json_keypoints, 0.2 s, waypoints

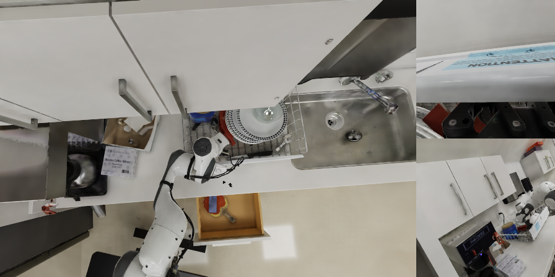R 789 -209 32, 6 -19 -98, -11 98 -19, 40. Camera 670 -182 1167, 16 3 -99, 19 -98 1
{"arm": {"points": [782.1, -186.7, 149.9, 792.3, -238.4, 38.0, 786.0, -179.9, 26.5]}}

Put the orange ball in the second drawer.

{"arm": {"points": [778.2, -185.3, 221.5, 786.9, -236.7, 109.3, 780.4, -178.4, 98.0]}}
